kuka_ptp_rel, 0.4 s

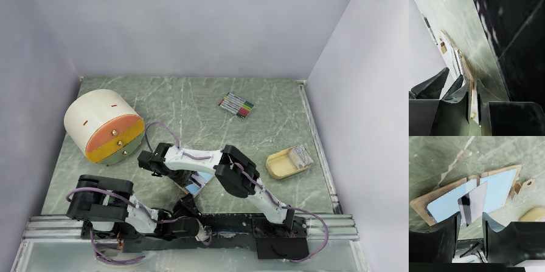R joints 68 133 107 -75 23 21, 187 18 34, 30 -31 -90, 68 -59 43, 34. L joints -96 97 22 26 -45 53, 112 23 12, 65 -53 -54, -41 36 -84, 7. Camera -180 10 948, 52 -4 -85, -1 -100 4

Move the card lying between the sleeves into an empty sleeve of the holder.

R: PTP_REL {A1 0.25, A2 0.20, A3 0.49, A4 -0.35, A5 -0.05, A6 0.29}
R: GRIP(34.4)
L: GRIP(0.4)
